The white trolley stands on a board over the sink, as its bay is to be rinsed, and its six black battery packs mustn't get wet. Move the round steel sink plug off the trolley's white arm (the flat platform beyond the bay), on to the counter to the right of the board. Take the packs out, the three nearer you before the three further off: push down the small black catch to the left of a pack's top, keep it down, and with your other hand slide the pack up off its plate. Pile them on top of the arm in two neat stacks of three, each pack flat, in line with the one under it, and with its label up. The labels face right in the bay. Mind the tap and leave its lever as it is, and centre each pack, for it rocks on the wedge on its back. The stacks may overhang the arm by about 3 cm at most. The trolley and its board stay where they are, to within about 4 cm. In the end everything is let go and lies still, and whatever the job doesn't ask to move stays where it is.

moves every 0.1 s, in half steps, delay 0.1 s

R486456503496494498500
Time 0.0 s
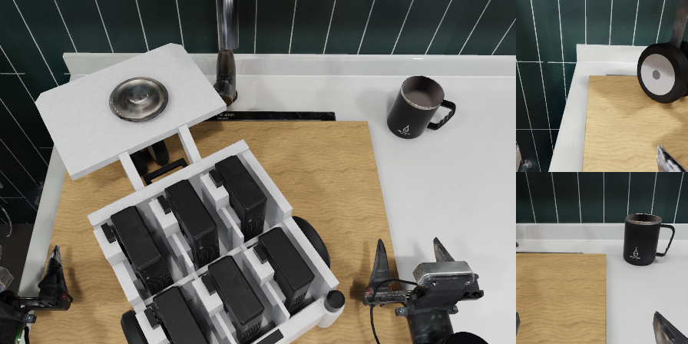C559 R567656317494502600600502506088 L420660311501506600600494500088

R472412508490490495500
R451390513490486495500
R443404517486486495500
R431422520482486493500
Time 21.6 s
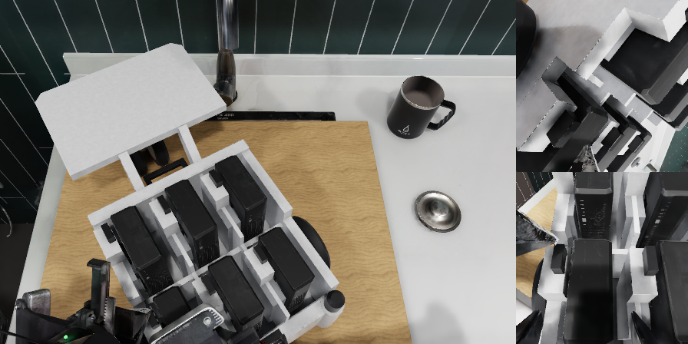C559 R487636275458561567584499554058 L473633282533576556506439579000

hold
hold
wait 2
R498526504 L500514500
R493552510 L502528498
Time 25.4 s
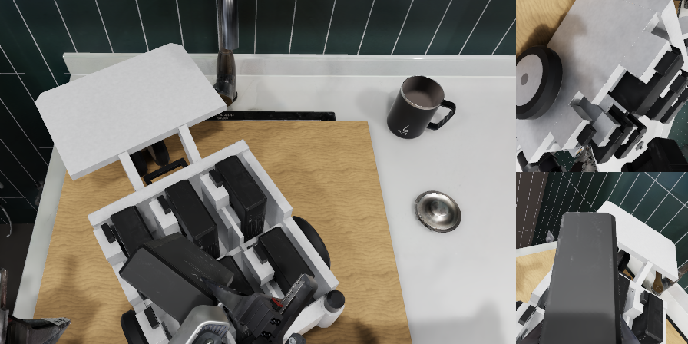C559 R489604281435530570553452570037 L452627277541574554511438577000

R482440541538480506490 L486504499502504502500
R480434539538478506490 L486504501
R478428539538476508490 L488504501
R478426537538474510490 L490504499502506502500
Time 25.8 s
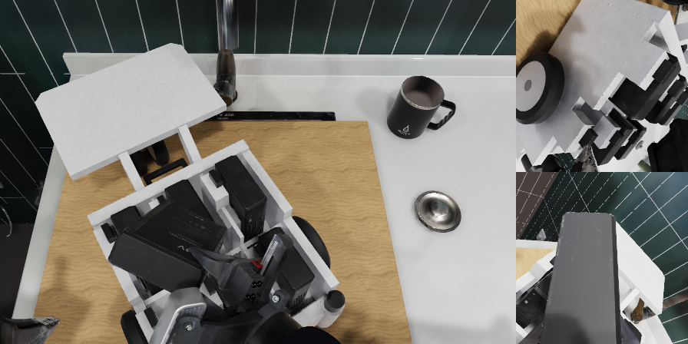C559 R486606289428527564534434566037 L449627277541574554512437577000

R478422537540474510490 L492502500502506502500
R476418535541472512490 L496502500
R474414533543472512490 L498500502
R474412531545472512490 L502500502
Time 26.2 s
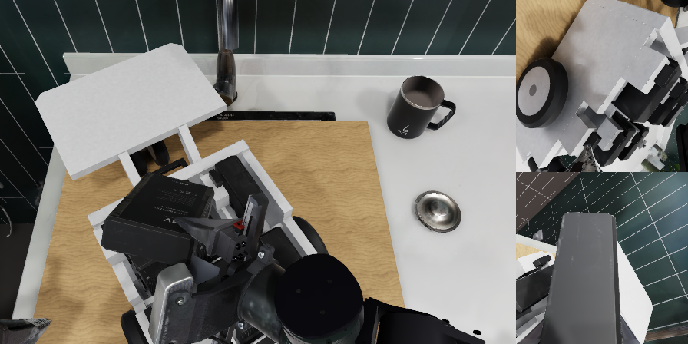C559 R482606298421526555516421559037 L447627277541574553513437577000

R474410531547470513490 L504500500
R472402533549468515490 L504500500
R470392536551468515490
R462392544549470515490
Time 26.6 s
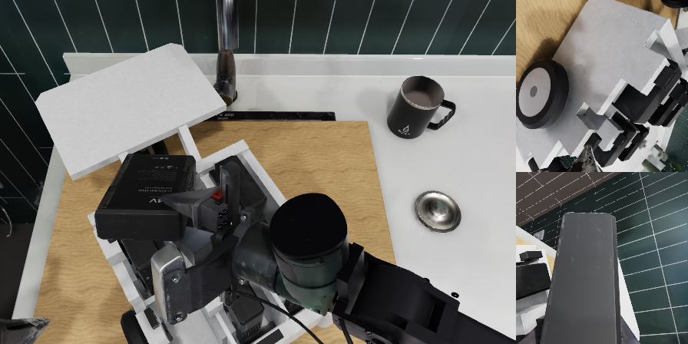C559 R478608306414527544497412548037 L447627277541574553513437577000

R455398548547470513490
R464406532539476514490
R466414532535478512490
R460416538536476508490
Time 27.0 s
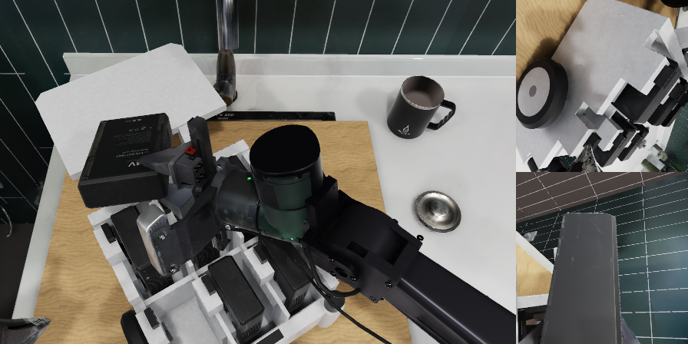C559 R471607316411529535485408537037 L447628277542574553513437577000

R451418545538474508490
R453422550538476506490
R453424550538474504490
R458424540536476506490
